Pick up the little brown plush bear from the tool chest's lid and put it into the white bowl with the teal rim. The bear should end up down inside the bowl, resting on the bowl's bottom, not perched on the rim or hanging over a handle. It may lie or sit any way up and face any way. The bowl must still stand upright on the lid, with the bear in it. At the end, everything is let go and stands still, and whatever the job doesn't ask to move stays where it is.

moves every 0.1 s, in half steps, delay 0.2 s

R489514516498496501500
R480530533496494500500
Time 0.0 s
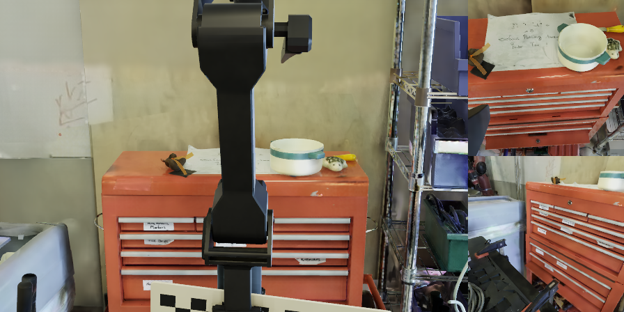C515 R511526516507563577600501491087

R463548556493490499500
R454558569493488499500
R447568578491484500500
R442570582490484498500
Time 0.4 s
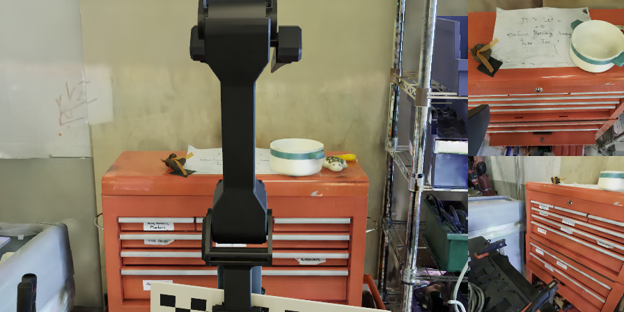C515 R505533524503566575600500496087

R441570585490482498495
R441568585490480498495
R443570584488476499500
R444572586487476499500
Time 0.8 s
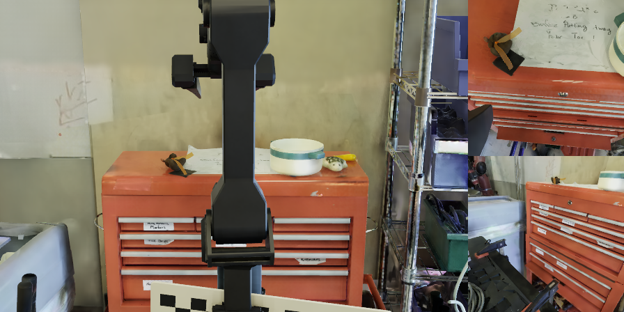C515 R494548540495571570600499507082

R443574584487476499500
R445574583486476498500
R447576582490482498500
R449574584496490500500
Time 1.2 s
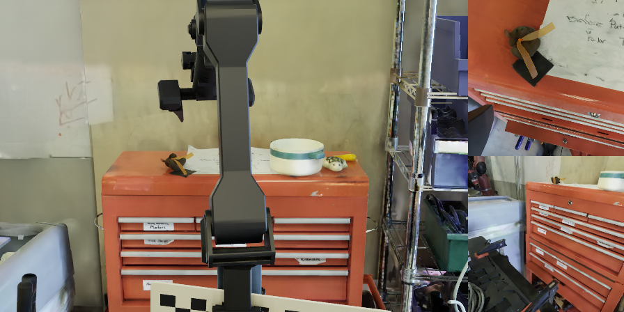C515 R483563557485577562597500524082

R458570573497494499500
R464562562497494499500
R476544544
R487534530498496501500
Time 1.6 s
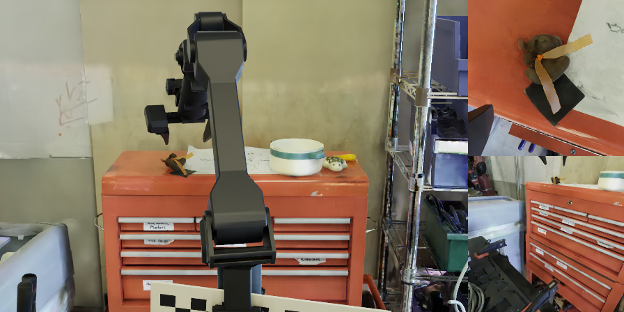C515 R473578572481580557595501531082

R495518513
R501504506
hold
hold
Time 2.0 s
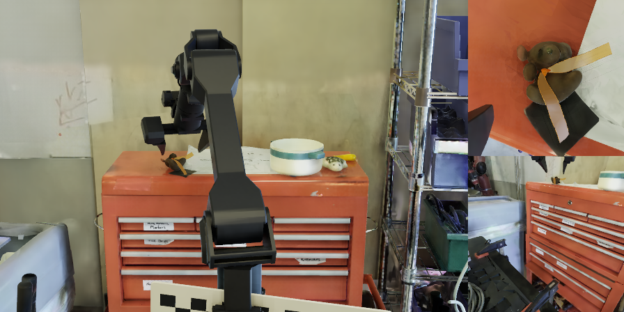C515 R470584577479581555594501533082

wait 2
R488512516503498501500
R477520532505498502500
R478532538
R482534534
R489532529
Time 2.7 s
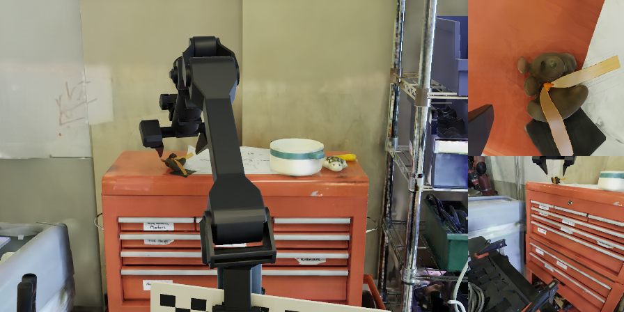C515 R468587581478579557594501534082

R491530524
R495520513500500500460
R500504504502500499460
R502500499500500500460
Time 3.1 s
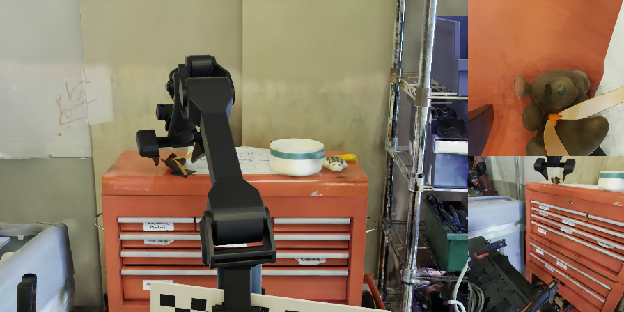C515 R465593586478579557594501535074

R501500502500500500460
R501500502500500500465
R503500501502500499467
R502500499500500500467
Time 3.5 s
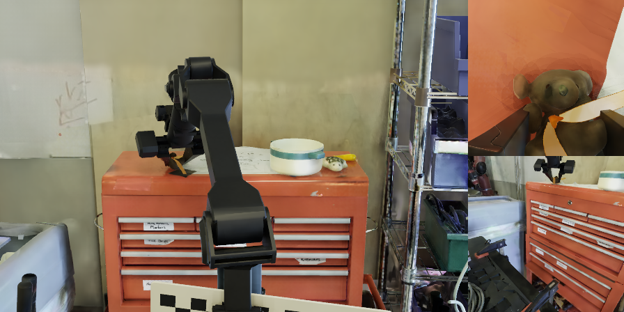C515 R465594586478579557594501535034

R499500498500500500467
hold
hold
hold
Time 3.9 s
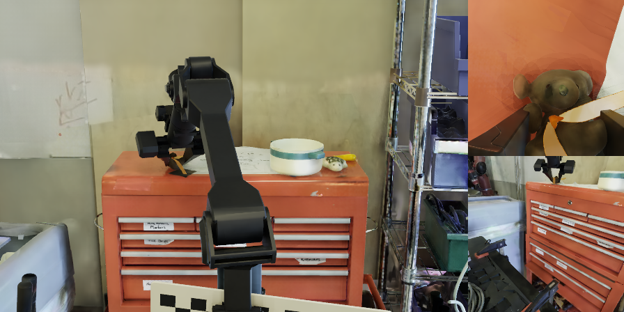C515 R465594586478579557594501535034

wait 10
R519484498500504500490
R537468495498508501490
R565450489498514501490
R579438487500518500490
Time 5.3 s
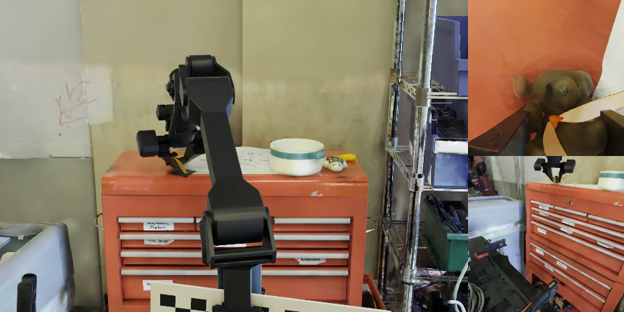C515 R467592586479579557594501534034

R591440484497520499490
R598444485497520499490
R605454484498520501490
R609460485500522500490
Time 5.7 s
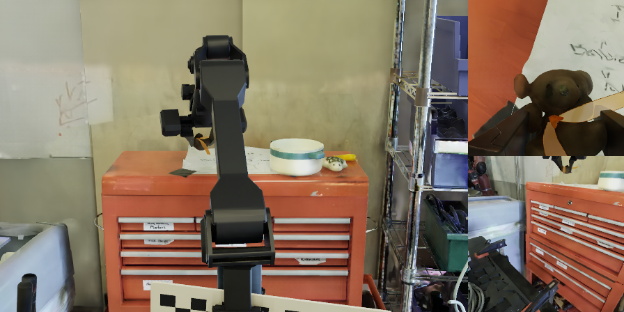C515 R483580584486580559598501522034

R614472487500528500490
R617482488497532499490
R620494489497532499490
R622500490498532501490
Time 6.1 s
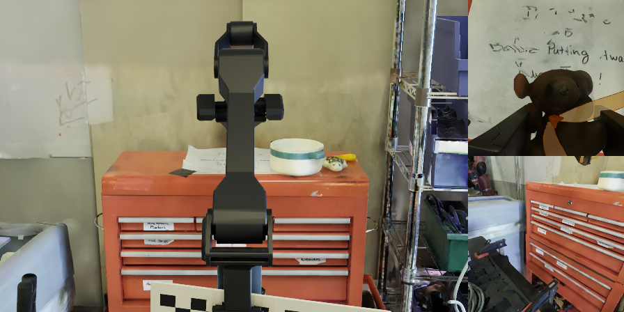C515 R506573581496580560600501505034

R608504492498526501490
R597504492498522501490
R569504493500516500490
R547504497500512500490
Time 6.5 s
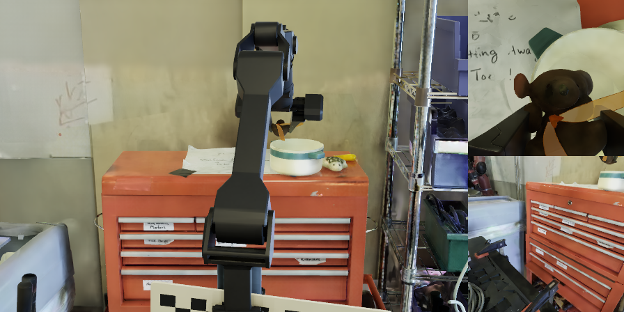C515 R529573579509581558599501484034

R520504500
R506500499
hold
hold
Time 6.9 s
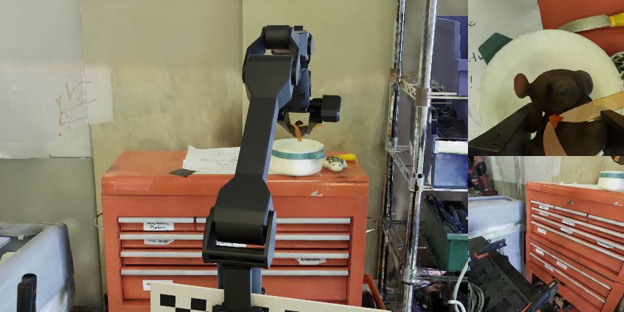C515 R537573579513581557597501478034

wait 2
R500516511502498499490
R501534522504498500490
R503544527
R501550526504498500490
R502540523
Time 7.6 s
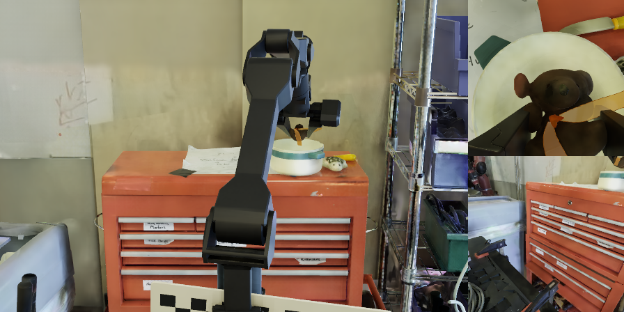C515 R537577581513580559597501478034

R502540519
R502534514
R501530513
R501518508
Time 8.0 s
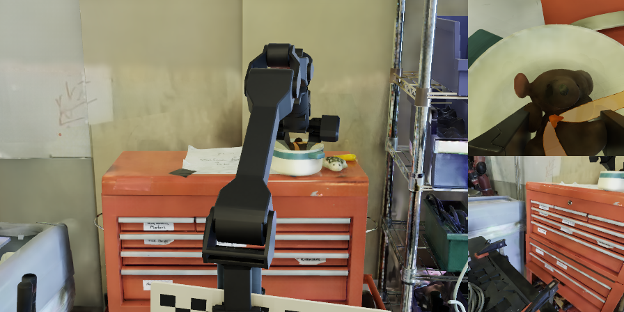C515 R537585585512579560598501478034

R501508502
hold
hold
hold
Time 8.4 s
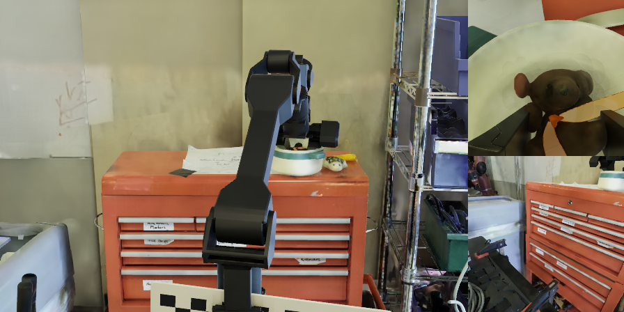C515 R538588587512579561598501479034

R500502500498500501514
R502502499497502499513
R502500499499502498513
hold
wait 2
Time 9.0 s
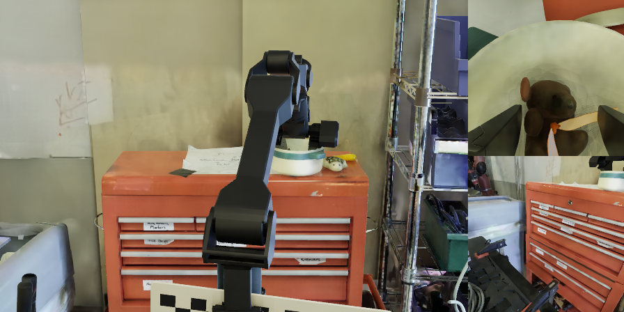C515 R537588587513579560598501478047

R499476494502500499507
R499454487504500498507
R495438474504500498518
R492432462505502498513
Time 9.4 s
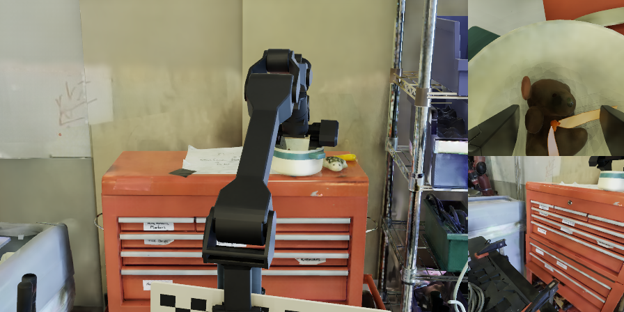C515 R537586586513579560598501478052

R488434448505502498520
R487434440504500500511
R488448453504500500511
R494462466
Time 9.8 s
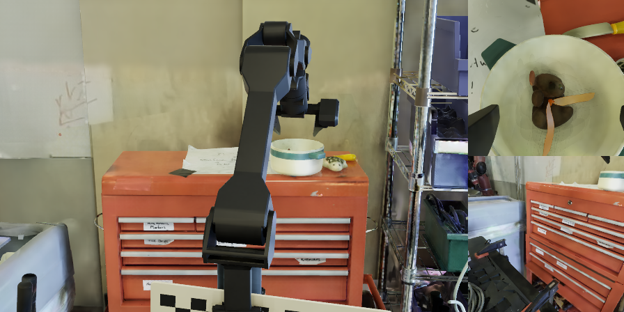C515 R536573578514576563598500478079

R497486484
R498494496
R502498499
hold
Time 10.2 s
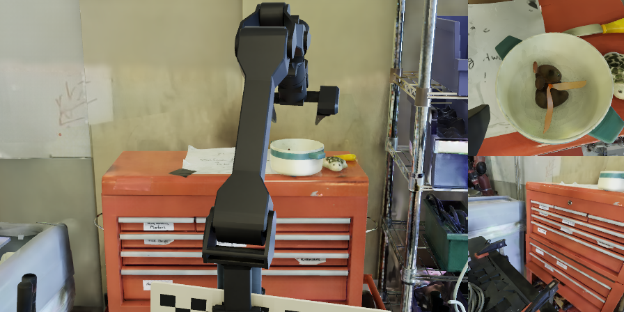C515 R534566572514575564598500478086

hold
hold
hold
hold
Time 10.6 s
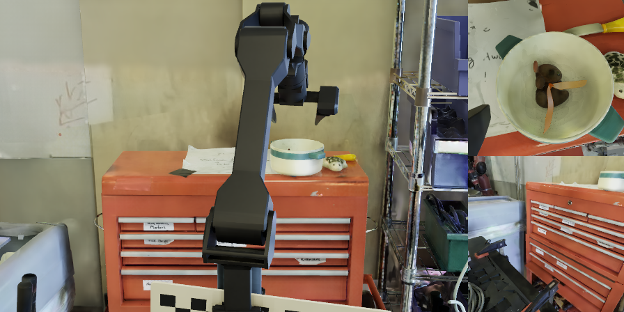C515 R534566572514575564598500478086

hold
hold
hold
hold
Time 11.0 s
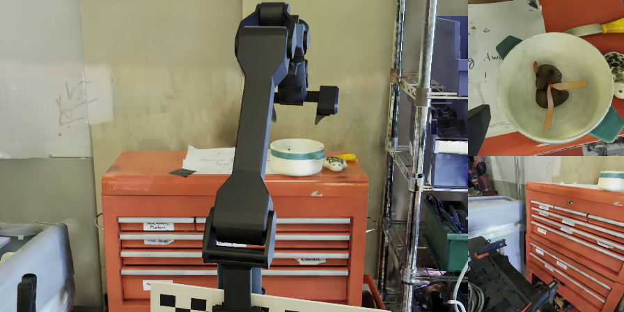C515 R534566572514575564598500478086

hold
hold
hold
hold
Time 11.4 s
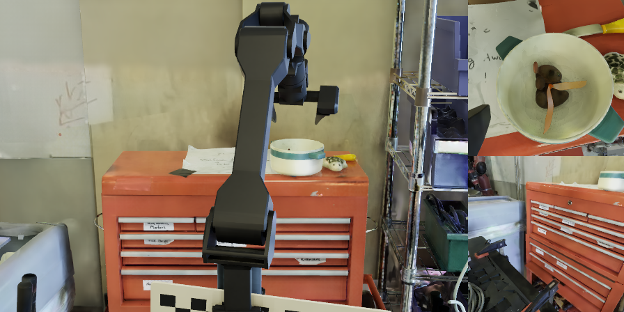C515 R534566572514575564598501478086

hold
hold
hold
hold
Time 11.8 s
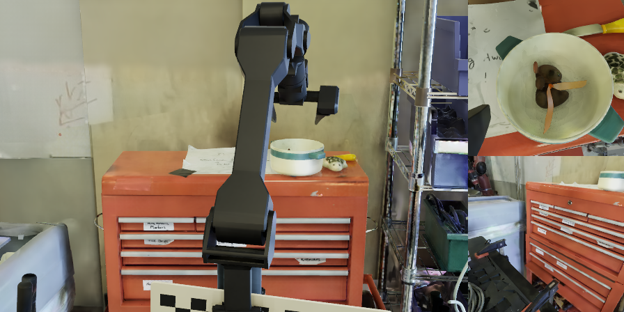C515 R534566572514575564598501478086

done
